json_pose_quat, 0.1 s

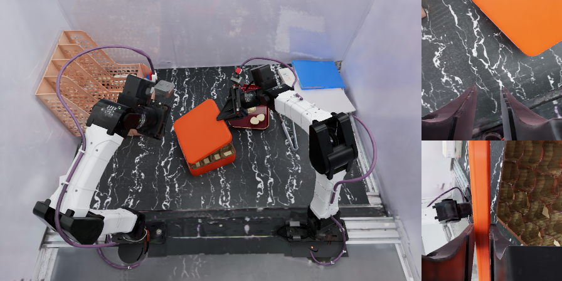R 353 8 181, 5 91 -42, 28 -41 -87, 14. L 247 197 268, 53 -23 -82, -40 -91 0, 26. Camera -195 21 954, 51 2 -86, -1 -100 -3
{"right": {"position": [0.353, 0.008, 0.181], "rotation": [0.531, -0.836, -0.105, -0.094], "gripper": 0.014}, "left": {"position": [0.247, 0.197, 0.268], "rotation": [0.060, 0.933, -0.198, 0.294], "gripper": 0.026}}

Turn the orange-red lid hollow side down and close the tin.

{"right": {"position": [0.348, 0.014, 0.170], "rotation": [0.531, -0.843, -0.073, -0.043], "gripper": 0.000}}
